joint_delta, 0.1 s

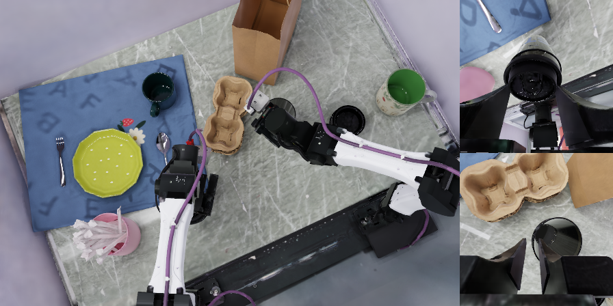R joints 40 90 62 -19 14 3, 332 -80 138, 68 24 -70, 46 -88 15, 22. L joints -28 89 71 -67 1 8, 225 187 132, 8 -8 -99, -59 -81 1, 73. Camera 66 139 1309, 20 -8 -98, -42 -91 -1

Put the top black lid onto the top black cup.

R496502482508496499501 L494502470537500499497
